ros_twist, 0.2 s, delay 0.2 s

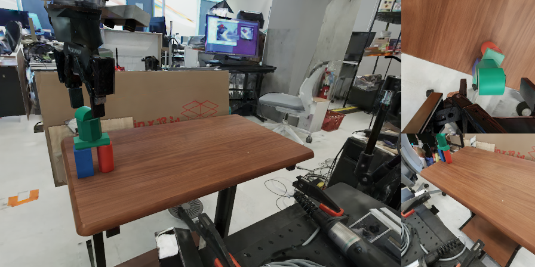R 561 278 133, -1 0 -100, -92 -39 1, 67. Camera 115 314 275, 77 -49 -40, -51 -86 8

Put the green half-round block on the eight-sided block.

twist: {linear: {x: 0.003, y: 0.002, z: 0.098}, angular: {x: -0.01, y: 0.00, z: 0.00}}
gripper: {position: 0.088}
